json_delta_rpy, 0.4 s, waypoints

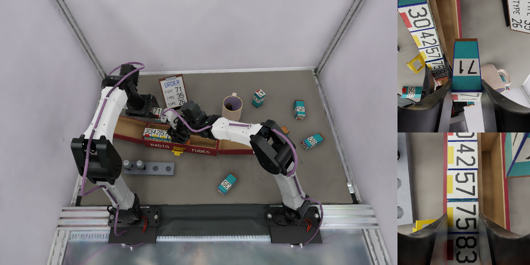R 318 158 87, 15 80 -58, 98 -18 1, 35. L 372 221 192, 24 -14 -96, 95 -17 26, 36. Camera -157 10 965, 49 4 -87, 0 -100 -5

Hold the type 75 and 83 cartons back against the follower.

{"right": {"position": {"x": -11.8, "y": -63.5, "z": 0.5}, "rotation": {"roll": -1.1, "pitch": 0.8, "yaw": 0.6}, "grip": 0.27}, "left": {"position": {"x": -24.6, "y": -46.2, "z": -1.2}, "rotation": {"roll": -0.7, "pitch": -0.8, "yaw": 0.8}, "grip": 0.26}}
